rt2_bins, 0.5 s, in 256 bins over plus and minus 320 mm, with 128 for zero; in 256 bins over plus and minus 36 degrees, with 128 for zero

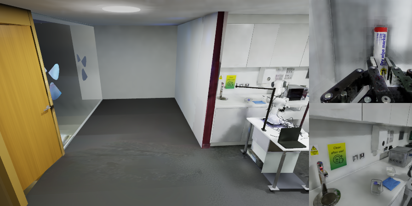R 307 -400 -174, -2 5 -100, 100 7 -2, 18. Camera -2469 1889 1141, 93 0 -36, 0 -100 0

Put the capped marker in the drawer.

0 128 128 128 127 129 127 132
